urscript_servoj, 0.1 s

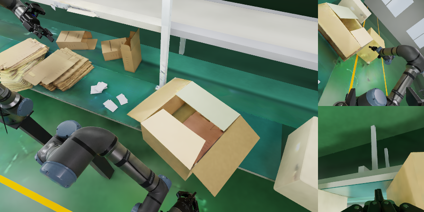R joints -189 -133 -89 -28 143 114, -31 -1015 98, 75 -32 -57, 40 92 1, 0. L joints -80 -85 -85 -157 35 100, 329 -19 497, -33 -89 -32, -67 -1 74, 75. Camera -237 -911 1115, 52 22 -83, 38 -92 0
servoj([-3.2935, -2.3230, -1.5507, -0.4944, 2.4891, 1.9978]) # right
rq_move(255) # right
servoj([-1.3922, -1.4758, -1.4807, -2.7398, 0.6179, 1.7423]) # left
rq_move(37) # left

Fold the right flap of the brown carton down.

servoj([-3.2353, -2.3186, -1.4717, -0.5065, 2.4667, 2.0837]) # right
rq_move(36) # left
